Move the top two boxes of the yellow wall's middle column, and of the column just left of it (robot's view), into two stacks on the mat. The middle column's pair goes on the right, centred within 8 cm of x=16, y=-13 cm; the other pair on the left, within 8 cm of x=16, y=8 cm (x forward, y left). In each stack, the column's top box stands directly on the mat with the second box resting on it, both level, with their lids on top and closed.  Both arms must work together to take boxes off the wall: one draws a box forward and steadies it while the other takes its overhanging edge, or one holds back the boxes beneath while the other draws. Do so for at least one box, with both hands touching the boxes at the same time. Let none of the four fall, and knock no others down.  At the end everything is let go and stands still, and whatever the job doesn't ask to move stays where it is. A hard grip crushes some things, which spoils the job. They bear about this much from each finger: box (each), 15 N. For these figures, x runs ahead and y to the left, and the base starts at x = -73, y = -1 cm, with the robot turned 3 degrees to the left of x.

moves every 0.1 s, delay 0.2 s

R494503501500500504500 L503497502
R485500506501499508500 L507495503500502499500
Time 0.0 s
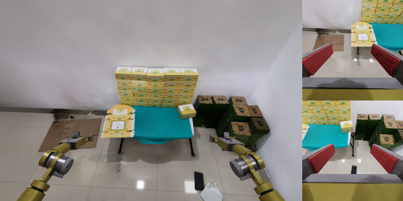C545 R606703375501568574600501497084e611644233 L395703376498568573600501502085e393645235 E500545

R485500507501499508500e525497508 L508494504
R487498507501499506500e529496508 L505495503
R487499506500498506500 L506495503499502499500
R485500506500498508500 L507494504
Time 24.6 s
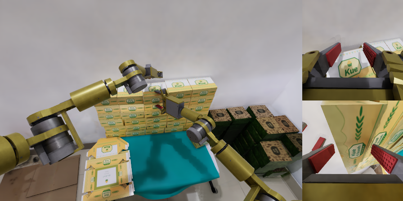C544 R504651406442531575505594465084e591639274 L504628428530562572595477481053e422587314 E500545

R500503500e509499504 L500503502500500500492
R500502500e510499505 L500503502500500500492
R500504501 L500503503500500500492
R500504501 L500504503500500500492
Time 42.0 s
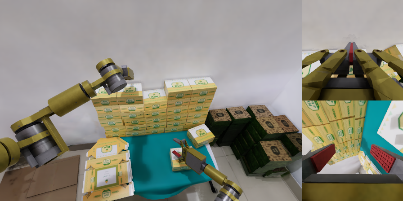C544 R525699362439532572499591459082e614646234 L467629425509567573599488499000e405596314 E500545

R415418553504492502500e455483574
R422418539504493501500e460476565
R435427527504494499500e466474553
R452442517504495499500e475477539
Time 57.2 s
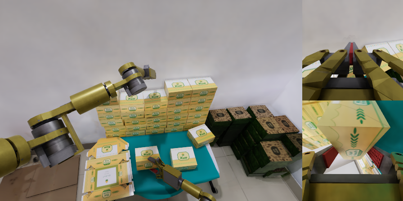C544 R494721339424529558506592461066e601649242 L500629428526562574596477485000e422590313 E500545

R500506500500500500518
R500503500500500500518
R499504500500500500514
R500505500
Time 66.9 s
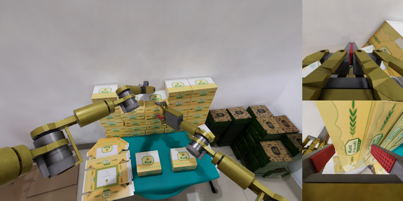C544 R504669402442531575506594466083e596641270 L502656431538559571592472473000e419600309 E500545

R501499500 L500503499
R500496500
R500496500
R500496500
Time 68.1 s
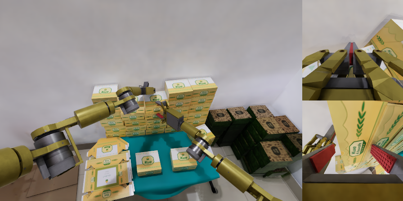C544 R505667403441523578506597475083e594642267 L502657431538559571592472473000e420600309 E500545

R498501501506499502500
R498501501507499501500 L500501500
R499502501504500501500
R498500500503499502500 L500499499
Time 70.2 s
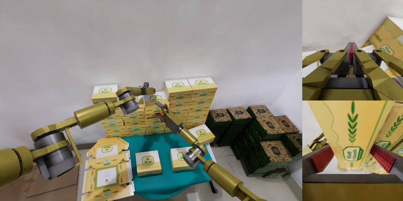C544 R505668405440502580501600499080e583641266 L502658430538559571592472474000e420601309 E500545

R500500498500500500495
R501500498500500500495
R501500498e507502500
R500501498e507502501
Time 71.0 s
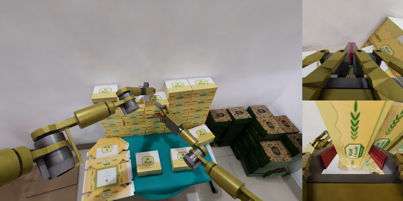C544 R505667403440501580501600499071e585642265 L502658430538559571592472474000e420601309 E500545

R500501499500500500495
hold
hold
hold
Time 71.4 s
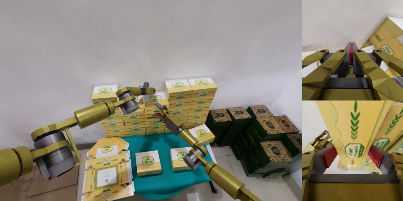C544 R505667403440501580501600499066e585642265 L502658430538559571592472474000e419601309 E500545

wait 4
L500494500
L500489500
L500488500
R500499498 L500489500
R501499495 L500487501
R501499494 L501486501
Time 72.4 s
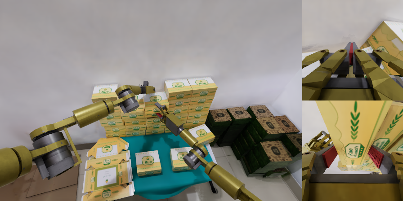C544 R505667402440501580501600499066e585642264 L502655429538560571592471475000e418601309 E500545

R501498491 L496492500499499502500
R502496488 L491498499499497503500
R502496487e510506488 L492499498499496503500
R502496487e510506488 L492501498499496503500
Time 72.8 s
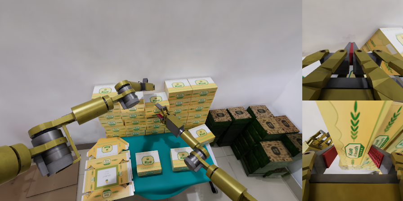C544 R505666399440501580501600499066e586644260 L501651430536561571593472477000e418599310 E500545

R501496488 L493500499499497502500
R501499489 L491500498499495503500
R501500488 L488500498498494504500
R502500488 L488500498498494505500
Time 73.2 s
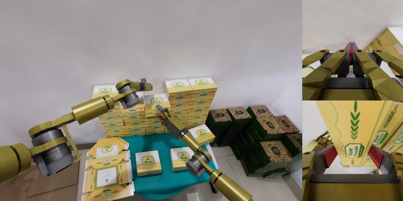C544 R506664394440501580501600499066e589646255 L495652429528564571596477484000e419598310 E500545

R502501491 L491498499499496503500
R501501491 L491499498499496503500
R501500489 L486501498498494505500
R502501488 L488499498498494505500
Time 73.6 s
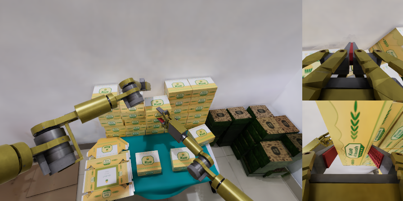C544 R507664389440501580501600499066e590647250 L491652428518567571598482492000e421596310 E500545

R501501491 L492499499499495503500
R501501491 L492499499499496503500
R502500490 L488500498498495504500
R501501490 L490499498499495503500
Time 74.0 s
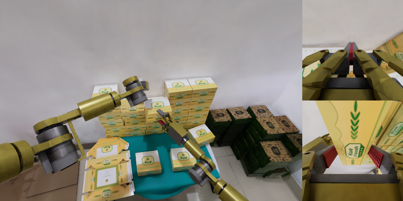C544 R507664385440501580500600499066e591648246 L486651427508570571599488500000e425593311 E500545

R501501491 L492499499499496503500
R501501494 L495500499499497502500
R501498493 L494495500
R501494490 L490494499
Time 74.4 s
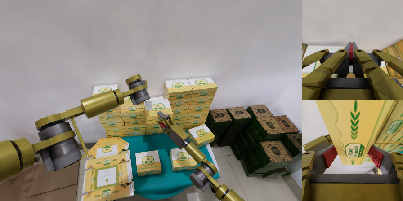C544 R508664381440501580500600499066e592648242 L481651427500572570599493507000e427590311 E500545

R501493489 L489493499
R501496493 L494496499
R501496493 L494496499
R501493490 L491494498e493509499
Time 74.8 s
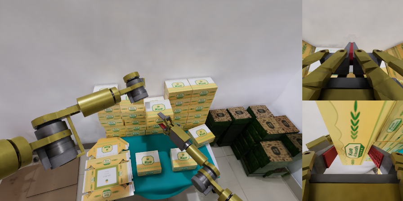C544 R508661378440501580501600499066e593648238 L478647427499571570599493509000e424590312 E500545

R502493489 L490494499e492510499
R501496493 L495498499
R500500498
hold
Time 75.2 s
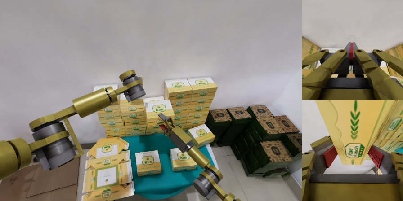C544 R509658374440501580501600499066e594649234 L475645426499571570599493508000e421592312 E500545

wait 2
R513516492497501500500e509501491
R544554470489503499500e531499468
R574588443481504497500e552492446
R584593425477503496500e561483438
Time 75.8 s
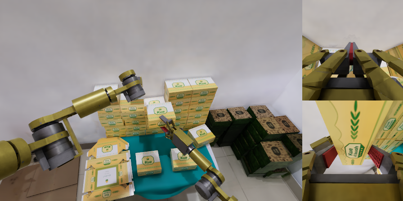C544 R514665370441505581501600495066e598648229 L475645426499571570599493508000e421593312 E500545

R574575425480502496500e556476445
R547544448488501497500e536481465
R517516479495500499500e513492486
R503503496
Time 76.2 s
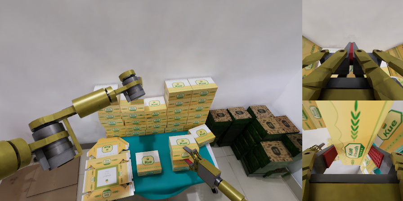C544 R545698341446531578505594466066e620642208 L475645426499571570599493508000e421593312 E500545

hold
hold
hold
R500505504
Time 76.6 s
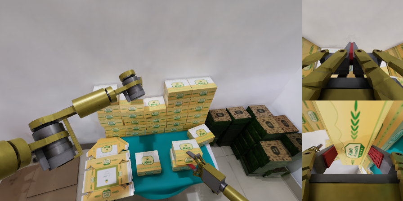C544 R547699338446533577505593464066e623640206 L475645426499571570599493508000e421593312 E500545

R499509509
R499509511
R500508511
R500509510500501499500
R499509510
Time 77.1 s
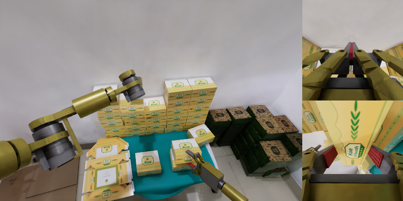C544 R548703342446533577505593464066e622641209 L475645426499571570599493508000e421593312 E500545

R499509506
R500509502
R500506500500500500518
R500503500500500500518
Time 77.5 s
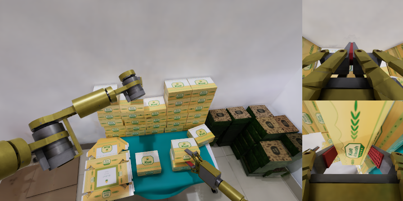C544 R547707345446534578506593464066e620643213 L475645426499571570599493508000e421593312 E500545

R500505499500500500514
R501507498
R501508498
R500507499
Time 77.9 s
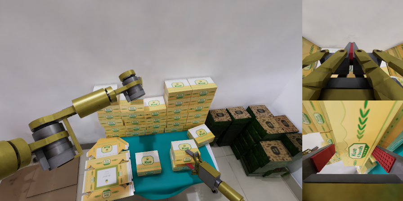C544 R547709344446534578506593464082e620643213 L475645426499571570599493508000e421593312 E500545

R500507499
R500507499
R501504494
R501501489
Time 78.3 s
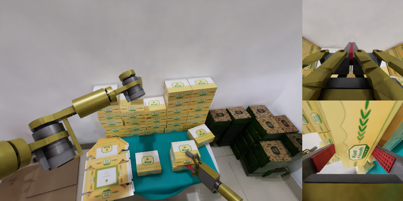C544 R547712344446534577506593464082e619643213 L475645426499571570599493508000e421593312 E500545

R501501488
R502501488
R502501488
R502501488
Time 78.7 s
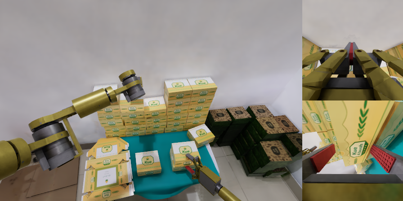C544 R548713340447534578505593463082e619643211 L475645426499571570599493508000e421593312 E500545

R501495492
R500489496
R500487497
R500487497
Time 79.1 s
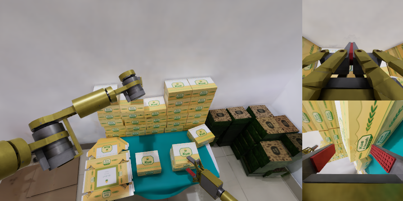C544 R548710336447533578505593464082e619641207 L475645426499571570599493508000e421593312 E500545

R501492498
R501492498
R500489497
R500487497
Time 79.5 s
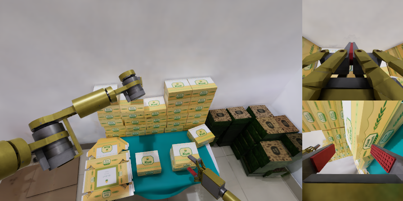C544 R549705335447533578505593464082e621640204 L475645426499571570599493508000e421593312 E500545

R500487497
R500492498
R500492498
R500488497
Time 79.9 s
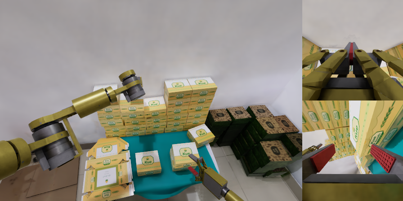C544 R549700334447533578505593464082e622638201 L475645426499571570599493508000e421593312 E500545

R500487497
R500487497
R500492498
R500492498
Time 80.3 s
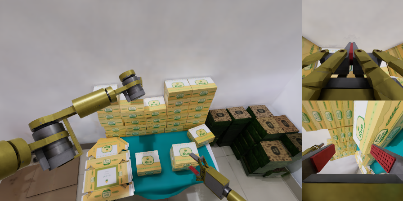C544 R549695333447533578505593464082e623637199 L475645426499571570599493508000e421593312 E500545

R501488497
R501487497
R500487497
R500492498
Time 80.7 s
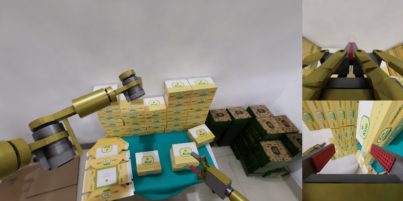C544 R549690332447533578505593464082e624636197 L475645426499571570599493508000e421593312 E500545

R500498499
hold
hold
hold
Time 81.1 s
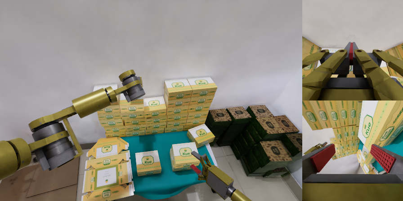C544 R549687332447533578505593464082e624635196 L475645426499571570599493508000e421593312 E500545

R497502503e500503504
R488504511499499502500e496509514
R476507522499499504500e491516526
R465506533499499505500e483522538
R454504542499497505500e479523550
R445498549499496506500e476522561
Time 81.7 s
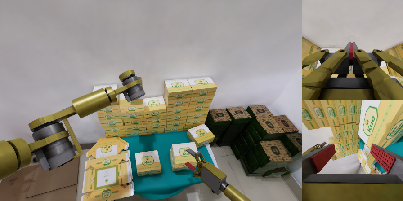C544 R541690338445533577502592462082e621639204 L475645426499571570599493508000e421593312 E500545

R436491554500495506500e472518569
R431483557501494505500e470511576
R430475556501494503500e469502579
R431468554502494501500e469493578
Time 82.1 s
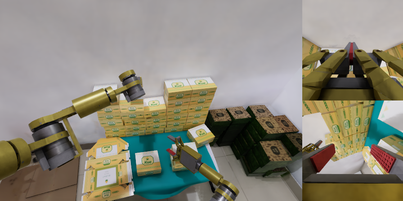C544 R516689359437529572496591460082e610647231 L475645426499571570599493508000e421593312 E500545

R435464550503493500500e470485575
R443463544504494498500e473479567
R453464538504495498500e475476556
R462468530504496497500e480476545
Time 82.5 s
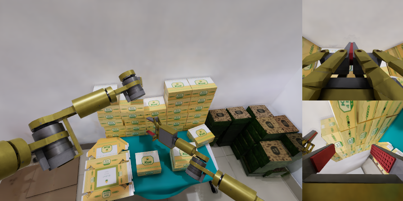C544 R488676381430526567498592461082e598644262 L475645426499571570599493508000e421593312 E500545

R474475522503498498500e485481532
R485485513e491488518
R495495505e497496507
hold
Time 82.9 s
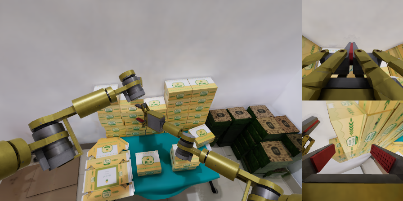C544 R474665393428525565501594465082e590635280 L475645426499571570599493508000e421593312 E500545

hold
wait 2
R499502506 L499501500
R497504511500500499500 L498502499
R496504513 L498502499
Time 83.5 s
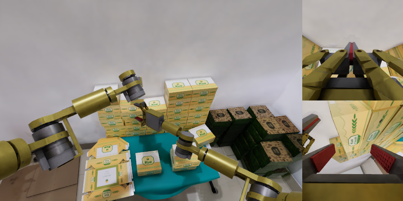C544 R473664394428525565502594465082e588634282 L475645426499571570599493508000e421593312 E500545

R497502509 L499502499
R497502508 L499502499
R497504510 L499502499
R497502510 L498502500
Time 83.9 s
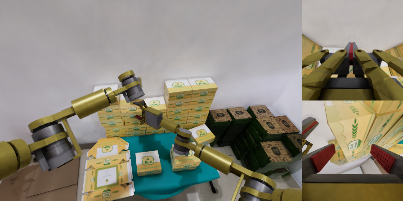C544 R471666398428526564503594465082e584632284 L474646425499572570599493508000e420594312 E500545

R497502509 L498502500
R498502506
R499503503 L499503501
R500505501 L498504503
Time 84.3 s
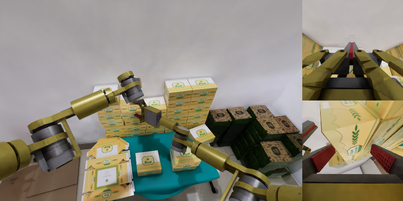C544 R470667402428526564503594465082e579629285 L473647425499572570599493508000e419594312 E500545

R500506501 L498504503
R500506501 L498504503
R500504498 L499502502
R501502496
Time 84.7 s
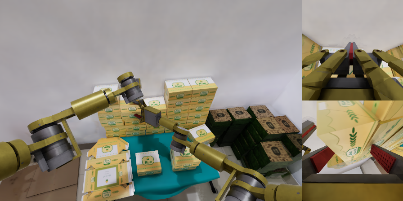C544 R470669403428526564503594465082e577629285 L473648426499572570599493508000e419594312 E500545

R501501495e508504500 L500501500
R501501495
R500501495 L500501500
R500501496 L500501501
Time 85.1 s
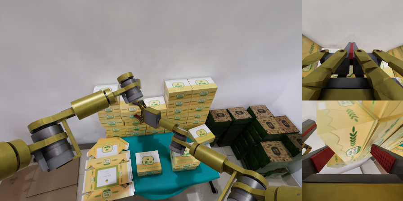C544 R470669401428526564503594465082e577630284 L473649426499572570599493508000e419594312 E500545

R500502497
R501502497
R501501498
R500501498
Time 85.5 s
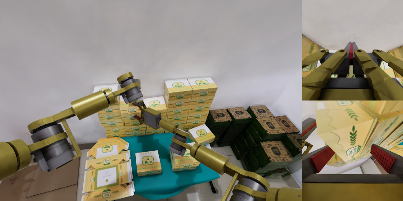C544 R470669400428526564502594465082e578631283 L472649426499572570599493508000e419594312 E500545

R500501497
R500501497 L500501500
R501501497
R501501498 L500501501
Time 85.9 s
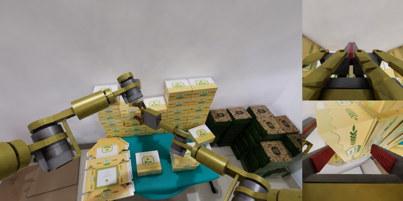C544 R470669399428526564502594465082e579632282 L472649426499572570599493508000e419594312 E500545

R500501498
R500501497
R501501497
R501501498
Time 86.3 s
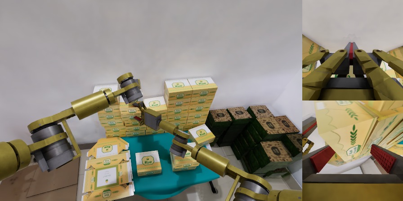C544 R470669398428526564502594465082e580632282 L472649426499572570599493509000e419594312 E500545

R500501498 L500502500
R500501498
hold
hold
